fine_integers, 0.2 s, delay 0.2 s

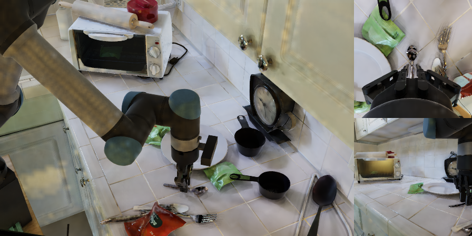R 345 -491 27, 0 0 -100, -92 -39 0, 22. Camera -287 -983 903, 60 50 -62, 63 -78 -1
34528,-49117,2734,26184,-17273,24,2210

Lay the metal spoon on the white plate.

34424,-48955,2167,26213,-17301,-70,1988
